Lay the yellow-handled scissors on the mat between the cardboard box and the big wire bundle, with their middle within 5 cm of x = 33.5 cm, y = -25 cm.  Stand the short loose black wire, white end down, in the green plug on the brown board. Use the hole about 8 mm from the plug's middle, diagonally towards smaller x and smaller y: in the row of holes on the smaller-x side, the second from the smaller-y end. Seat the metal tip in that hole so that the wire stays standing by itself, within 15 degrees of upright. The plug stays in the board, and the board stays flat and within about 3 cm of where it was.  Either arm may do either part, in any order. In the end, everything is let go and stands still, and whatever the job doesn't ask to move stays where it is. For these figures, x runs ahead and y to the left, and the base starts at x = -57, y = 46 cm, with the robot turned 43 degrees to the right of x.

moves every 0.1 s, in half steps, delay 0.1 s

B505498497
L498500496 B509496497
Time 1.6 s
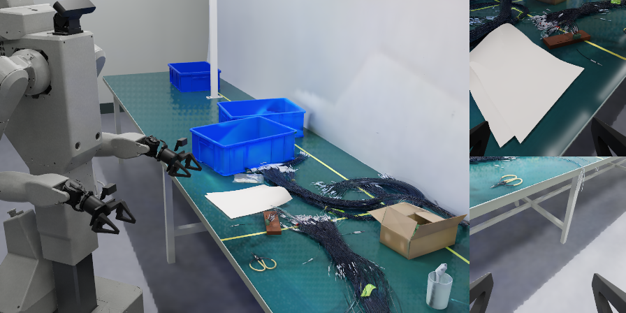C520 R412696636585537462460497408089e269686704 L459695748584536460459497409089e312686807 E500542

R502496499 L498500496 B514494497
B517493497
B518492496
B519492496
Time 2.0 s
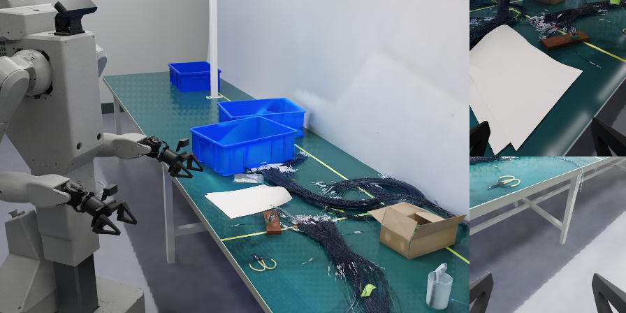C520 R414696633584537462460497409089e271686703 L462695745584536460458497409089e315686805 E500542

B519492496
B519491496
B519491496
B519491496
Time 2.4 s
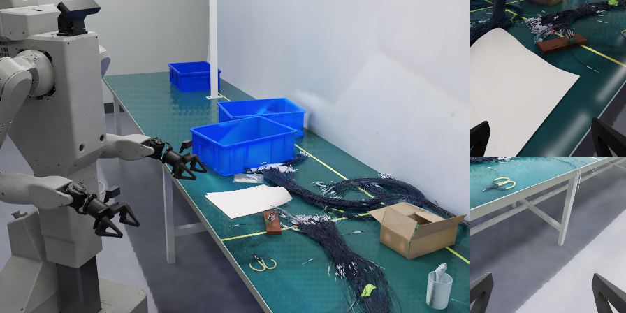C520 R417696629584537461459497409089e274686700 L465695741584536459458497410089e319686802 E500542

B519491496
B519492496
B519492496
B519492496
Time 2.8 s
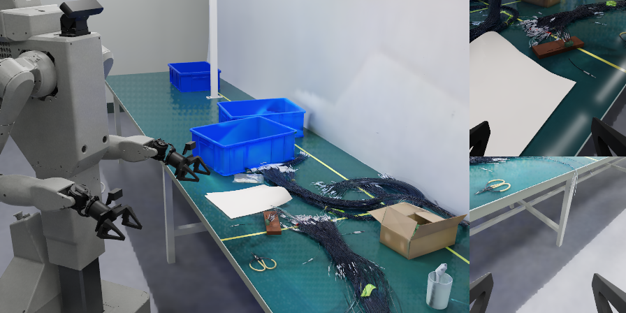C520 R419696625584537460458497409089e277686697 L469695736583536459457497410089e323686799 E500542

B519492496
B519491496
B518491496
B518491496
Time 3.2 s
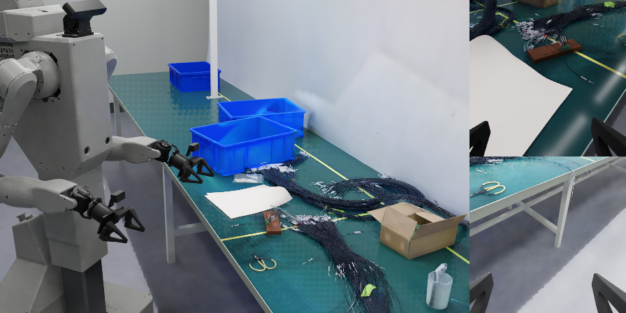C520 R422696621584537460458497410089e280686694 L472695732583536458456497410089e327686795 E500542

B518491496
B519492496
B519492496
B519492496
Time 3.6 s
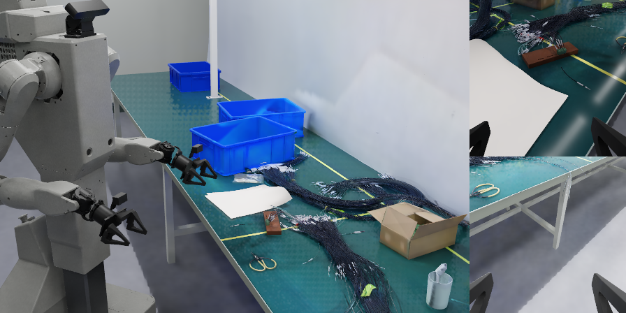C520 R425696616583537459457497410089e284686691 L476695726583536457455497411089e331686791 E500542

B519492496
B519491496
B519491496
B519491496
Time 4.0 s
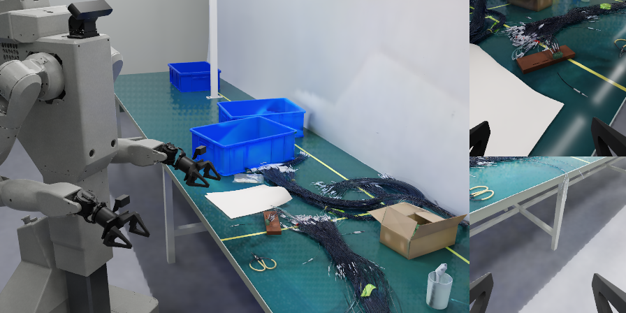C520 R427696612583537458456497410089e287686688 L479695722582536457455497411089e334686788 E500542

B519492496
B519492496
B519492496
B519492496
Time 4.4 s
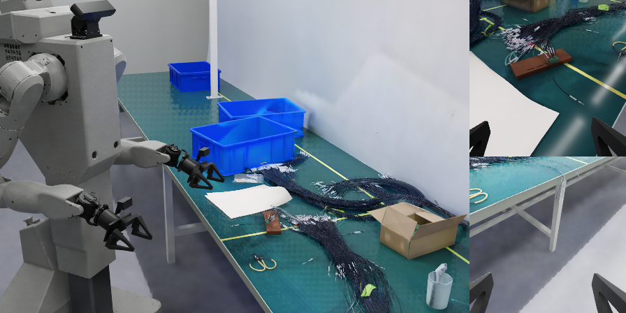C520 R429696608583537457455497411089e290686685 L482695718582536456454497411089e338686785 E500542

B519491496
B519491496
B519491496
B519492496
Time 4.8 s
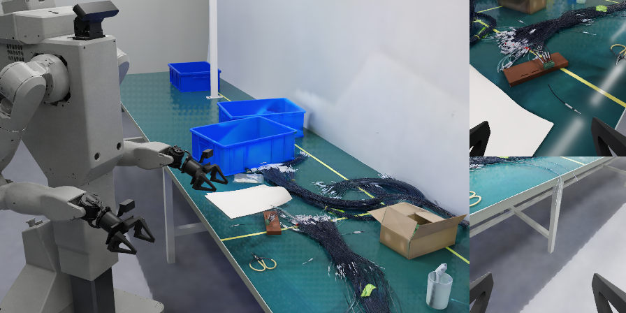C520 R432696603582537457454497411089e293686681 L486695712582536455453497412089e343686781 E500542

B519492496
B519492496
B519492496
B519491496
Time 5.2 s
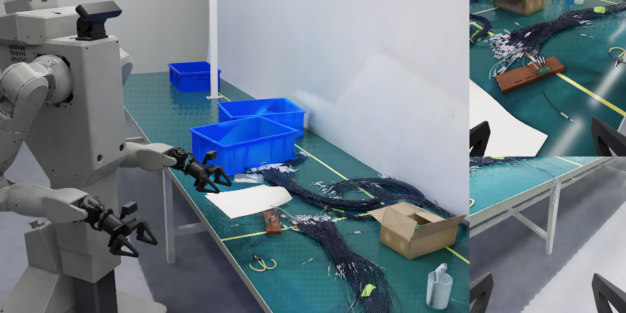C520 R434696599582537456454497411089e296686678 L489695708581536454452497412089e347686777 E500542

B519491496
B519491496
B519492496
B519492496
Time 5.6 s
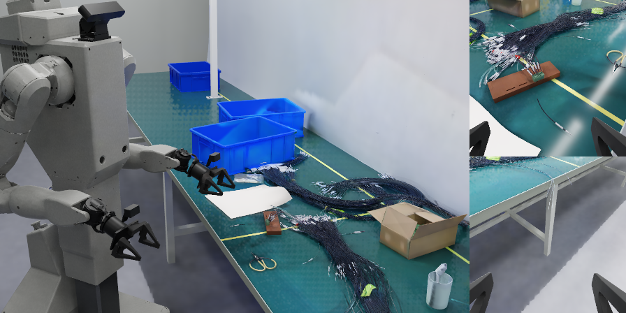C520 R436696595581537455453497412089e299686675 L492695703581536454452497413089e350686774 E500542

B519492496
B519492496
B519491496
B519491496
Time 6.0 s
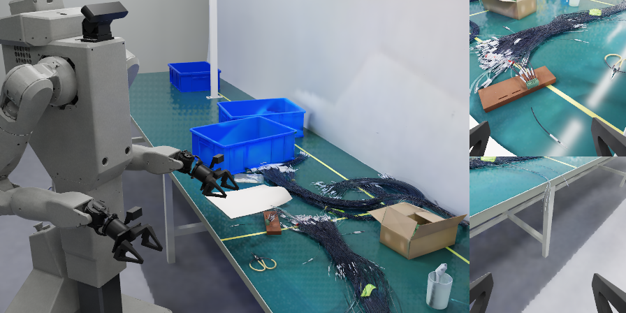C520 R439696591581537455452497412089e302686672 L495695699581536453451497413089e354686771 E500542

B519491496
B519492496
B519492496
B519492496
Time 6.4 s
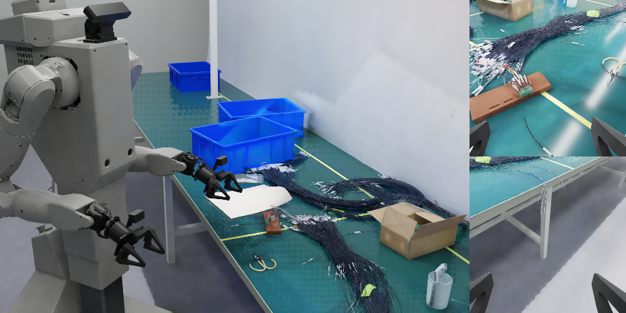C520 R441696586581537454452497413089e305686669 L499695694580536453450497413089e358686767 E500542

B519492496
B519491496
B519491496
B519491496
